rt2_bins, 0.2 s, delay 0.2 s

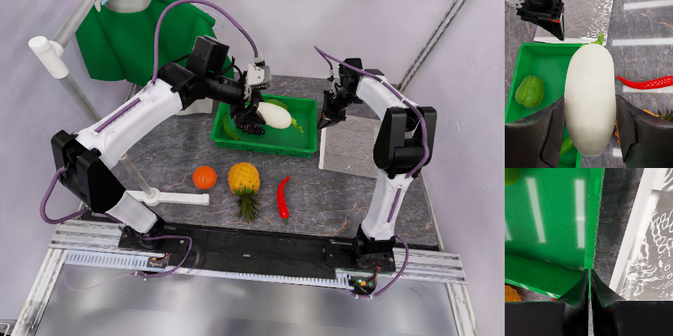R 430 -191 95, 26 29 -92, 3 -96 -29, 2. L 290 15 298, 13 -88 -45, -99 -7 -16, 49. Camera -184 13 837, 49 2 -87, 8 -100 2

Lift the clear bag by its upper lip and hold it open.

0 128 128 128 128 128 128 248 128 128 128 128 128 128 236
